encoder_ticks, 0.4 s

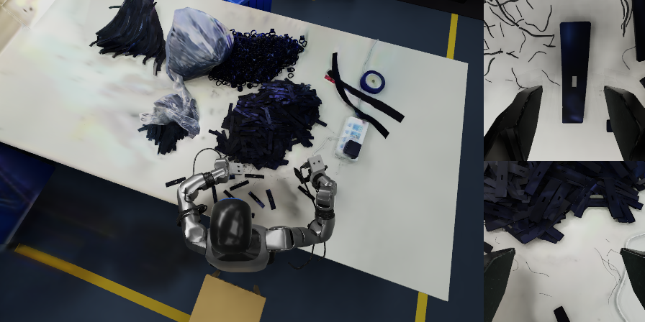R joints -16 -56 -33 -18 31 75 46, 290 -281 156, 71 30 -64, 35 -93 -5, 82. L joints -81 33 -76 6 -2 71 -68, 289 63 24, -1 0 -100, -100 -7 1, 49. Camera -14 -26 1133, 32 0 -95, -2 -100 -1
1863,1405,1673,1841,2404,2898,2576,82,1124,2421,1185,2116,2030,2857,1271,49

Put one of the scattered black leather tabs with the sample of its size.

1863,1405,1673,1841,2404,2898,2576,82,1148,2410,1189,2131,2035,2852,1292,47
